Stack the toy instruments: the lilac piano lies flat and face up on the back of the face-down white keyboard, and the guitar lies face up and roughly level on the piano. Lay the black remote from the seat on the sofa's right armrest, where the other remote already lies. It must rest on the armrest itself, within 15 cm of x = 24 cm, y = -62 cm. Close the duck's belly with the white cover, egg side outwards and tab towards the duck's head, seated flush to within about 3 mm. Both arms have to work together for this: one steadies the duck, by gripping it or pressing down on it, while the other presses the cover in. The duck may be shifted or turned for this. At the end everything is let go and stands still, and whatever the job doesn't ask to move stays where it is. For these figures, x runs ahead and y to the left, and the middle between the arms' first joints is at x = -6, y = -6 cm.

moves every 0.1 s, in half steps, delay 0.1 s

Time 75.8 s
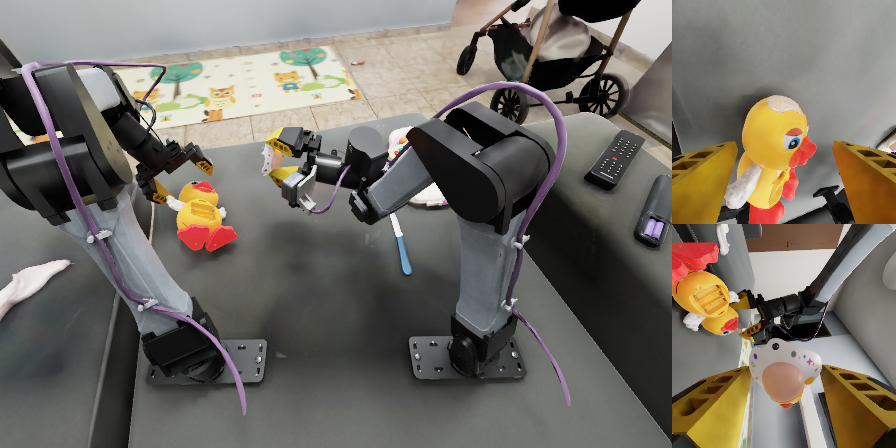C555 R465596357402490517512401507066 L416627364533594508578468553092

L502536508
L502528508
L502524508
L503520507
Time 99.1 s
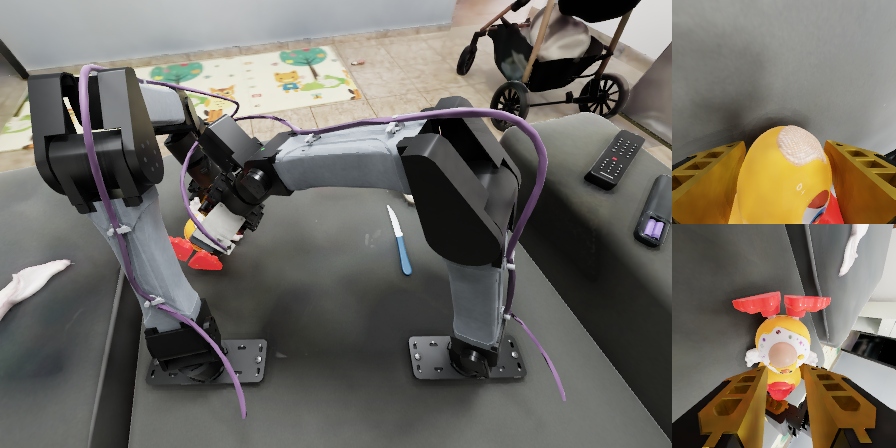C555 R440618333436577510426436522030 L438638358532594487594467494075

R479528511502502501489
R477526509502500501492
R479526511
R477526509
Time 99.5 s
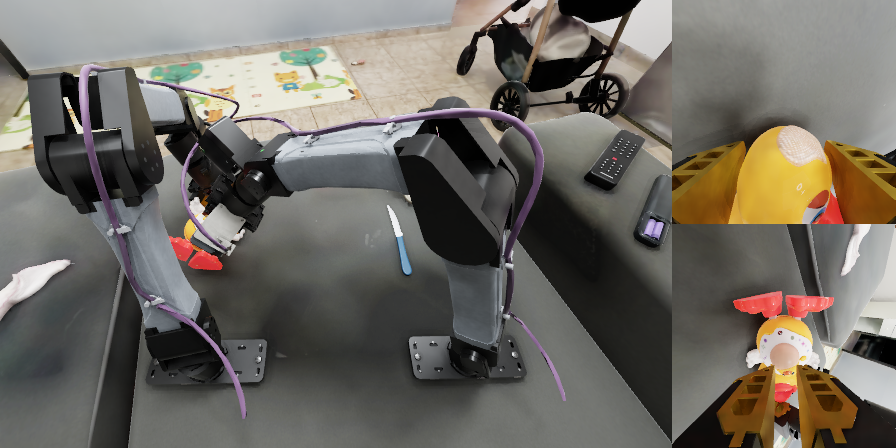C555 R440619333437577509426436523017 L438638358532594487594467494075

R480520509
R484510507
R491504504
R492504505
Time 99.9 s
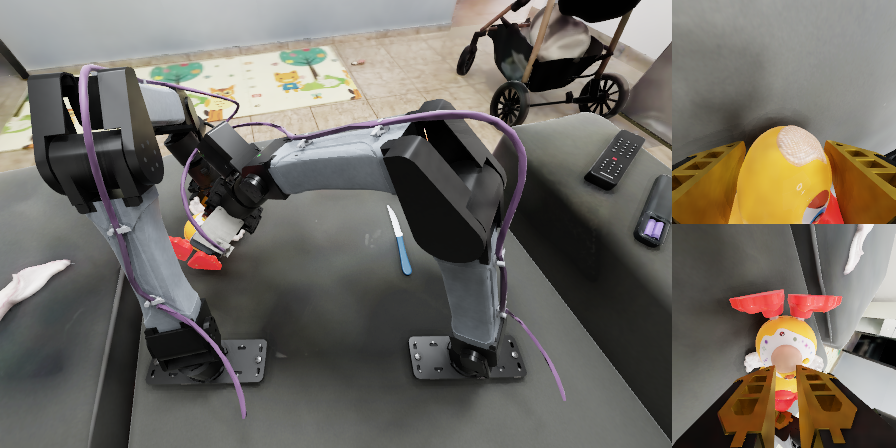C555 R438621334437577509426436523016 L438638358532594487594467494075

R494504506
R496504507
R500504504
R500504504
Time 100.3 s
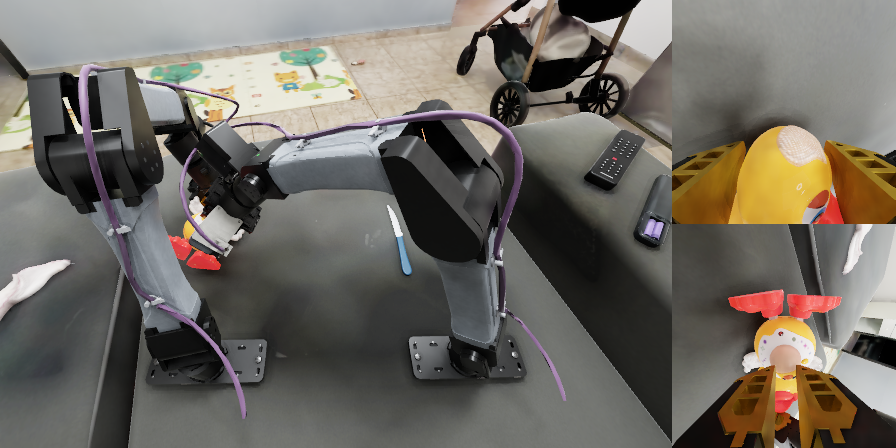C555 R437621334436576509427436522016 L438638358532594488594467493075

R500504504
R500504504
R501504503
R501504503
R501504503
R501504503
R501504503
R501504503
R501504503 L501502498500498500518
R501504503 L501502498500498500518
R503504502 L501502498500502500512
R511506497497502493500
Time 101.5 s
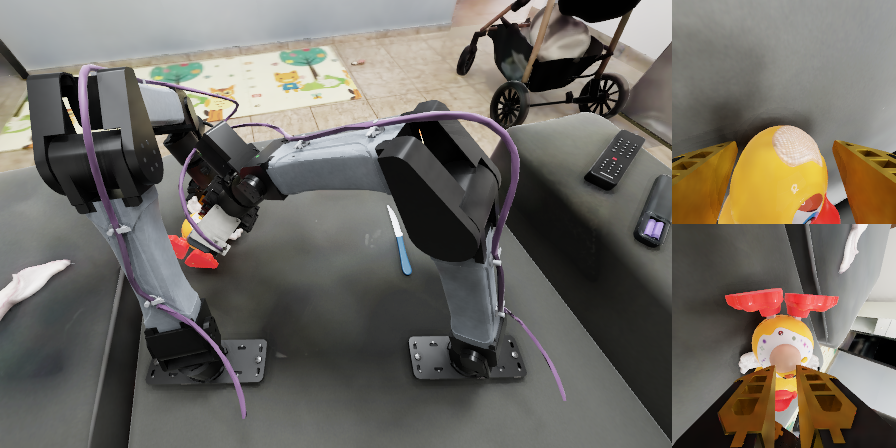C555 R436621335434575510428434522016 L438638358532594488594467497092

R510506495496502495500 L502500497501506498500
R510506495496502495500 L500500496501506498500
R510506495496502495500 L497490498
R510506495496502495500 L496480500
R517496492 L492470502
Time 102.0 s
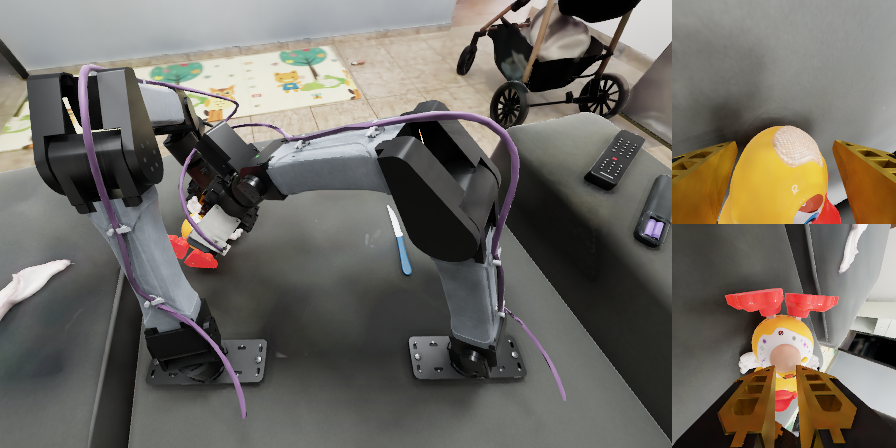C555 R436621335434575510428434522016 L438638358532594488594467496092

R524486489 L490460505
R530476486 L483440508
R535462482 L477428509
R541436481499500497516 L472420504
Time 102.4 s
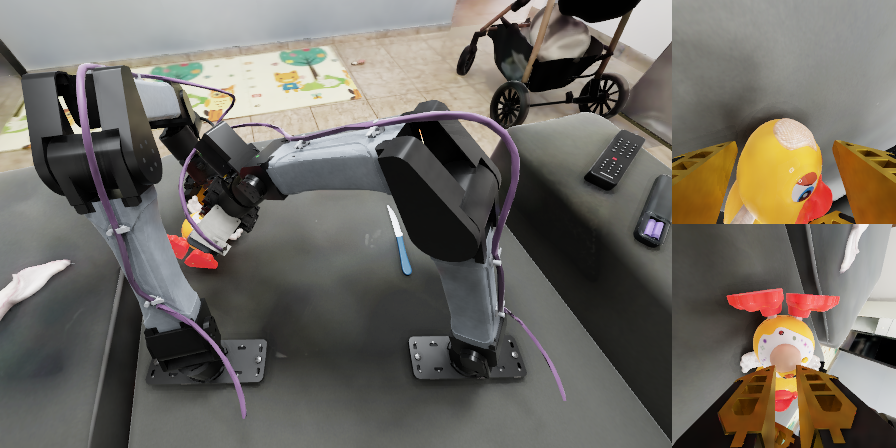C555 R437621335436576510427435522016 L437634359532594487594467495092

R539410480500500500516 L465416495
R527386484501498506531 L460418482502504501500
R515370488504498509523 L456420472503504502500
R506386494504498512512 L456426468505504503500
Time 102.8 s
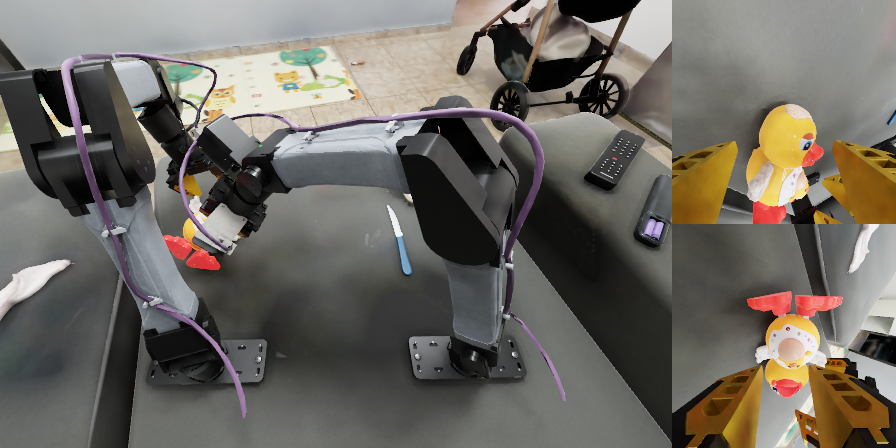C555 R442617332441580509424440524048 L432624360533594489594466496092

R506410494504498512500 L460432473504506505500
R508434491504498509500 L466442479504506505500
R506440494504498509500 L475454484504506505500
R502438497504498512500 L477462483502506504500
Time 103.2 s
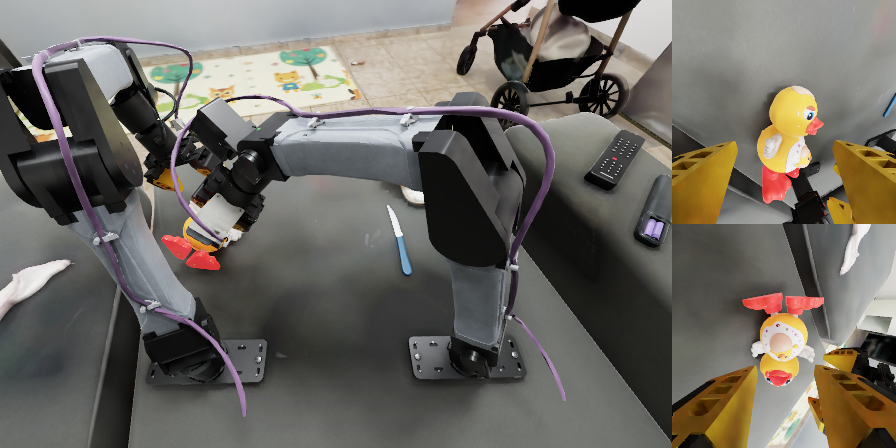C555 R442613332441580509423441525054 L426617356533594491594466496092

R499436497506498513500 L478464486504506505500
R497436498506498513500 L479462489504504505500
R496448500504498512500 L480464490506504506500
R497472498502498508500 L482464491506504506500
